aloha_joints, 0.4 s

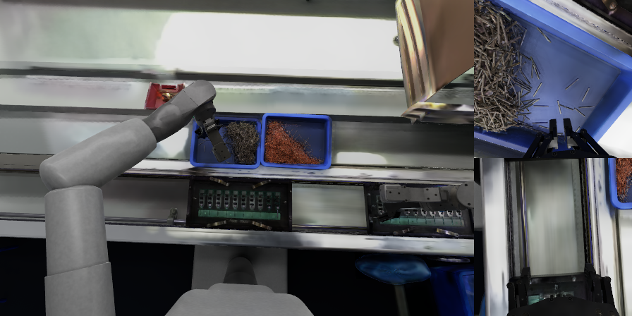R joints 9 89 -35 -92 25 -10 65, 298 -381 110, 0 48 -88, 100 1 0, 71. L joints -89 15 124 -58 -9 -18 -59, 509 123 42, -1 0 -100, -51 86 0, 9. Camera 217 8 917, 24 2 -97, 5 -100 -1
[-1.551, 0.264, 2.169, -1.016, -0.154, -0.316, -1.038, 0.13, 0.163, 1.559, -0.617, -1.600, 0.435, -0.179, 1.140, 0.98]

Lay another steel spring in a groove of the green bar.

[-1.544, 0.255, 2.176, -0.981, -0.155, -0.334, -1.032, 0.14, 0.163, 1.559, -0.617, -1.600, 0.435, -0.179, 1.140, 1.00]
